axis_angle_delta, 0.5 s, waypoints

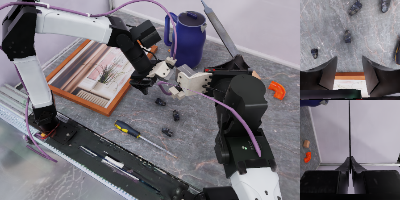R 262 -198 342, 90 44 0, 0 0 100, 4. L 276 46 98, 10 -51 -85, -99 4 -14, 57. Camera -205 -227 716, 54 31 -78, 50 -87 0

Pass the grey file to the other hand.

right position: 0.1 0.8 -0.7; rotation: 0.00 0.00 1.00 4.3; gripper: 0.0
left position: -1.1 3.1 6.9; rotation: -0.59 -0.75 -0.31 36.9; gripper: 5.8
